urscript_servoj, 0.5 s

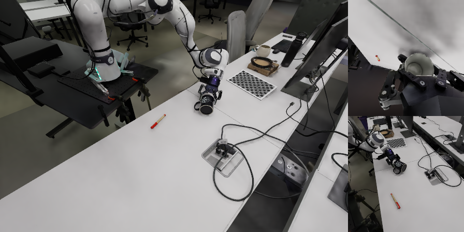R joints 59 81 -36 -70 -3 115 112, 586 191 39, 7 -77 -63, 94 26 -22, 83. Camera 741 -531 681, -32 60 -73, 88 48 0
servoj([1.0279, 1.4170, -0.6316, -1.2294, -0.0559, 2.0000, 1.9595])
rq_move(11)

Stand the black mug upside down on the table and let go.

servoj([1.0066, 1.4443, -0.6316, -1.1924, -0.0526, 1.9782, 1.9584])
rq_move(128)
